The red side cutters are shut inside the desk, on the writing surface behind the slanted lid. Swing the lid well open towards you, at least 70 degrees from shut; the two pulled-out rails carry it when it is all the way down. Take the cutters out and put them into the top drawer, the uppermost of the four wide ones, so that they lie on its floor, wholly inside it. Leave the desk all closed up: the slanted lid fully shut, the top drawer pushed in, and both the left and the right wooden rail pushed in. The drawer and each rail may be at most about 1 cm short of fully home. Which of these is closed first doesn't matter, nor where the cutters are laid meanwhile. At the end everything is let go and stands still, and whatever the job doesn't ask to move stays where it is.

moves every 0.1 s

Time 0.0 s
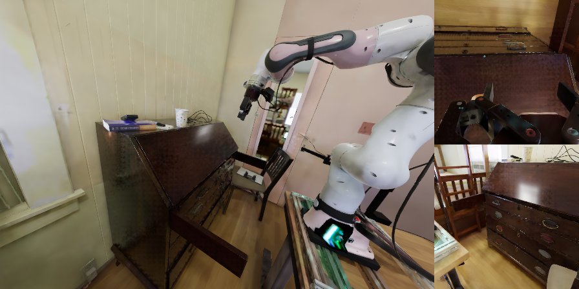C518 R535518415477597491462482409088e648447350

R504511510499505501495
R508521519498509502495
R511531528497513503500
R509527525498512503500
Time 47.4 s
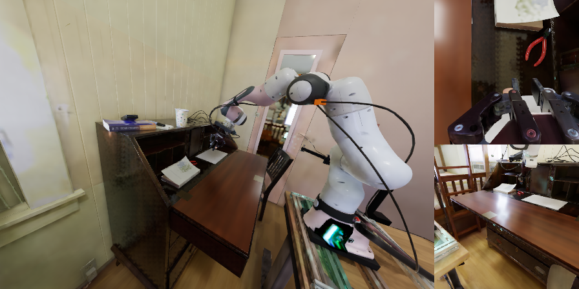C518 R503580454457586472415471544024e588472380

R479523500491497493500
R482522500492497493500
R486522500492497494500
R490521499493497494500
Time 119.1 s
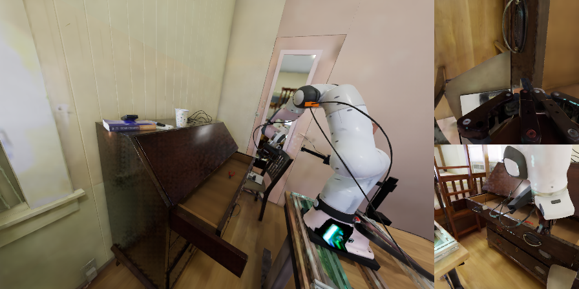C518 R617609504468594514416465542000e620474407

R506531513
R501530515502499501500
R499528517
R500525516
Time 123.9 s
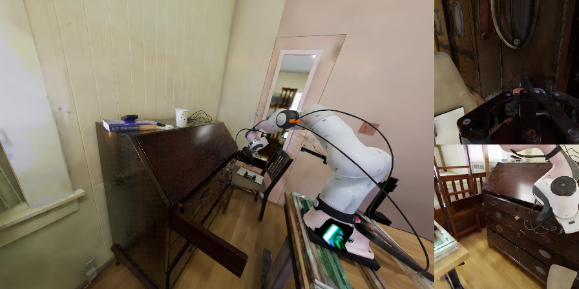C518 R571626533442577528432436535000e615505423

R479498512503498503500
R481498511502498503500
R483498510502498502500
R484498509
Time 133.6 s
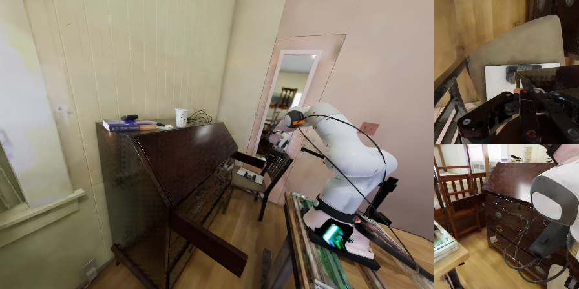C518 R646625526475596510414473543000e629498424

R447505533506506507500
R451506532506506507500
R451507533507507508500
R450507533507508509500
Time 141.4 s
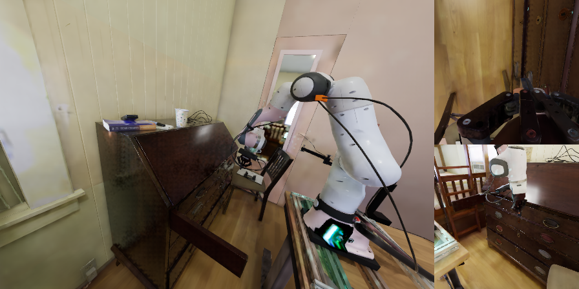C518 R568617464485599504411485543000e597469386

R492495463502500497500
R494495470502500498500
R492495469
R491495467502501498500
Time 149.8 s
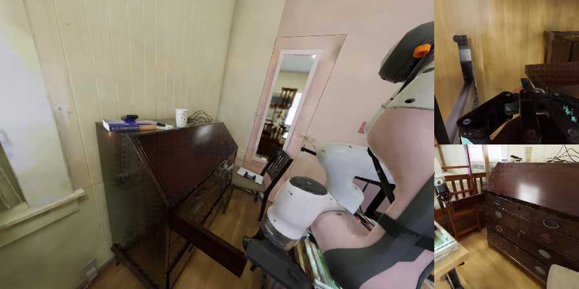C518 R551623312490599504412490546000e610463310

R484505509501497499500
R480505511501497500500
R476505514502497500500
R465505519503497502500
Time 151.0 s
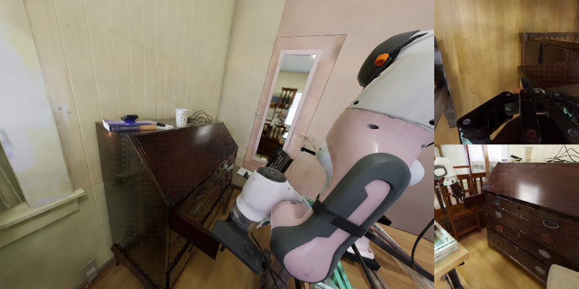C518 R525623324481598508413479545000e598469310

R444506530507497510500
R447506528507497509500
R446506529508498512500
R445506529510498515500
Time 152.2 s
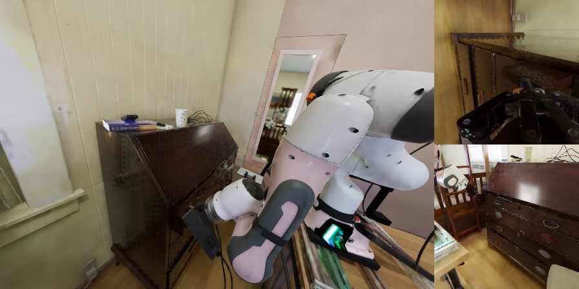C518 R488623342447581525427441535000e577488315

R459507522506500511500
R469507517504500509500e485529499
R474507514503500506500e489524498
R477507513502500504500
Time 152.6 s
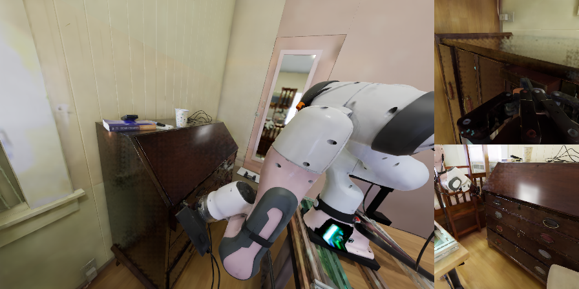C518 R481624346442577528431436534000e574493315

R482505510502500503500
R483505509502500502500
R484505508
R484505508
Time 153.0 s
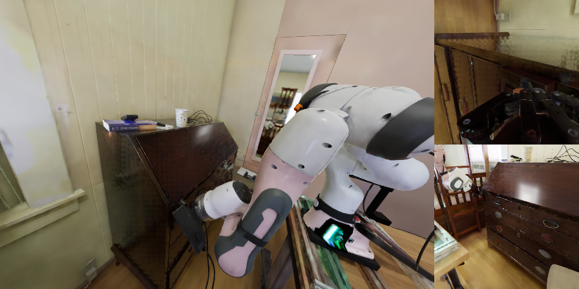C518 R478624347441576528432435534000e573495315

R484505508
R484505508
R484505508
R485506508
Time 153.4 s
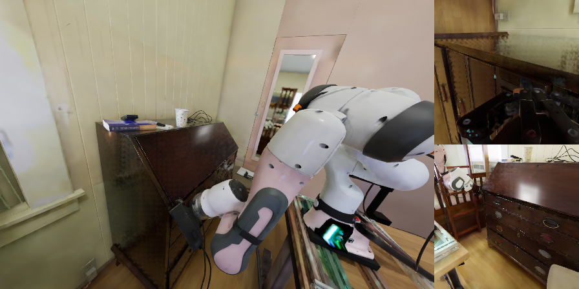C518 R475624348441576528432435534000e573496315

R488506506
R490506505e497511496
R492506505e497511496
R492505505
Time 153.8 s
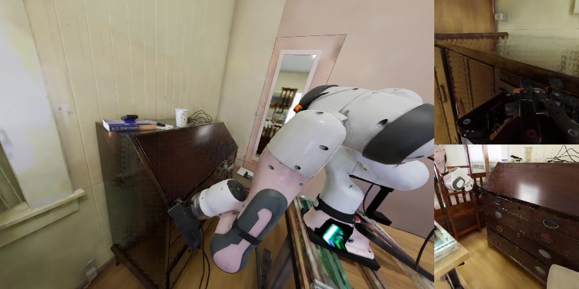C518 R474624348441576528432435534000e573496314

R492505506
R492504506
R492504506
R493504506
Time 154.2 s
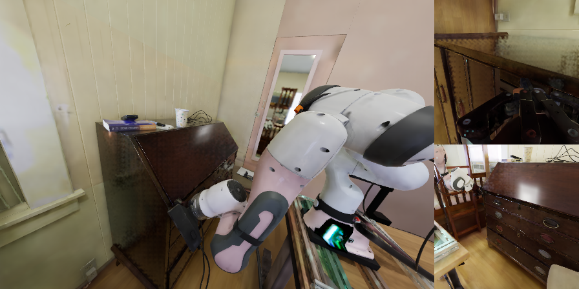C518 R474624348441576528432435534000e573497313

R493503506
R493503506
R493503506
R493503506
R493503506
R504500500
R516498493501499500500
R529493487500499499500
R542490482
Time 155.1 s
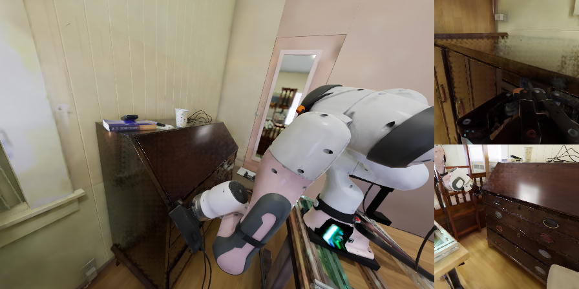C518 R476624347441575528432434533000e574496312

R539490484
R544481486498500497526
R547474489498501496526
R555463493497501495540e537447502
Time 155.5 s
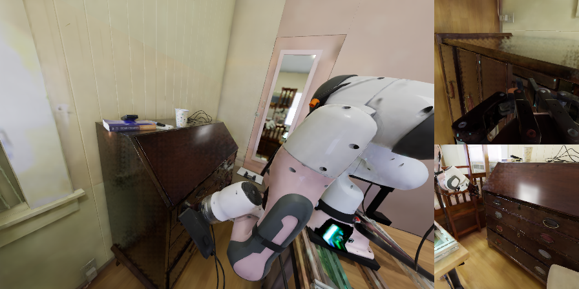C518 R485620343442576528431435533017e579489310

R561455493497501495540
R567452493497501494540
R571452492496501492540
R556466493496500493540
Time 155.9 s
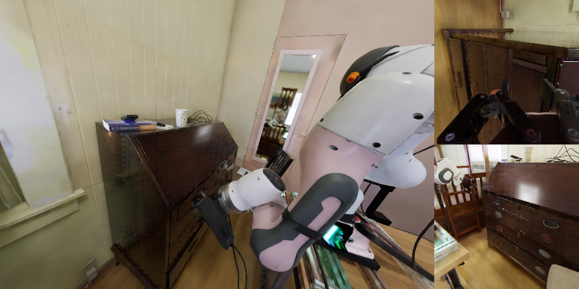C518 R498607342444578528430437535055e591477309

R541480494497498494537
R527492498498498495528
R518498504500499496519
R512499504500499497509
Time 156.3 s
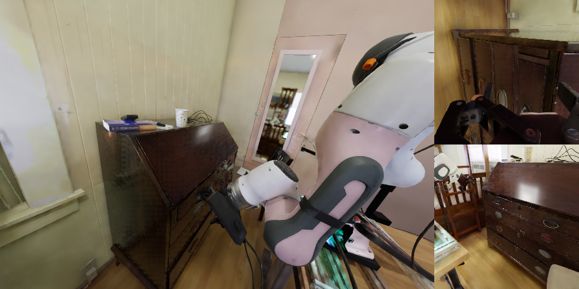C518 R504604341446580526429440536088e597470311

R510500501
R508499499
R506498497
R504498497
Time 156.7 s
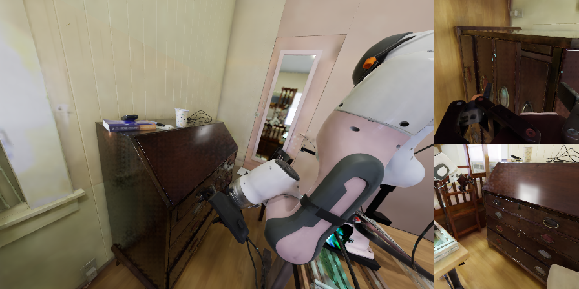C518 R506604341447581526427441535089e597469312

R502499497
hold
hold
R499501502
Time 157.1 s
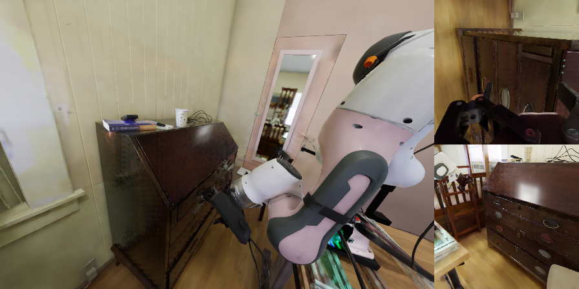C518 R507603340447581525427442535089e598468312

R498501502
R498501502
R498501502
R498501501
R498501500
R498501500
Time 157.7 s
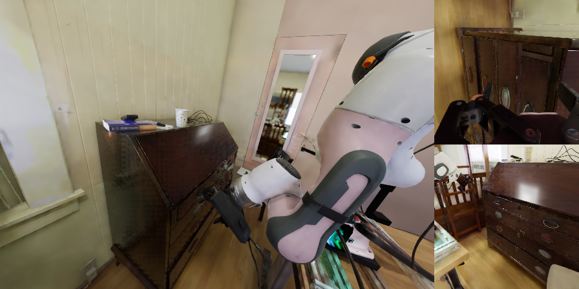C518 R507603341447581525427442536089e598468313

R498501500
R498501500
R498500500
R498500500
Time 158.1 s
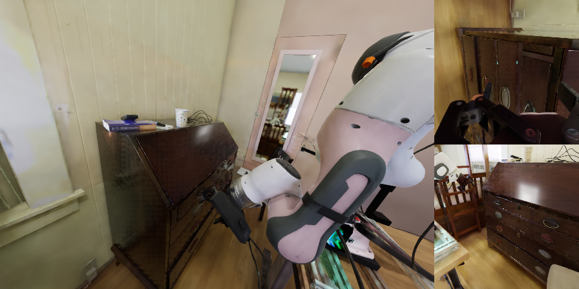C518 R507603341447581525427442536089e598468313

R498500500
hold
hold
hold
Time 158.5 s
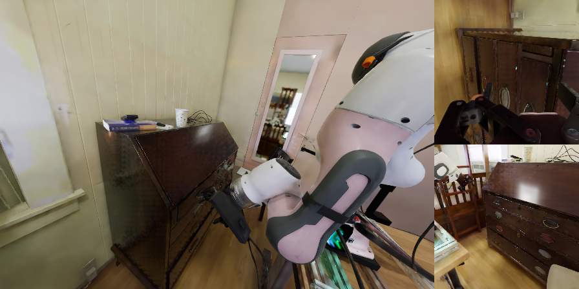C518 R506603340447581525427442536089e598468313

hold
hold
hold
hold
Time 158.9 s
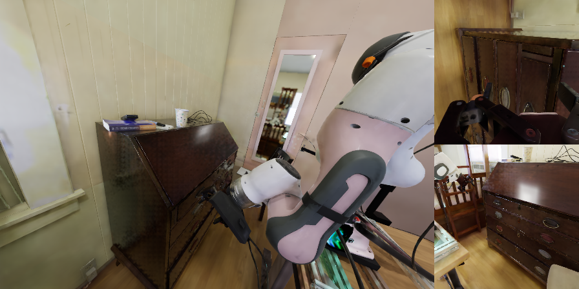C518 R506603340447581525427442536089e598468313

done
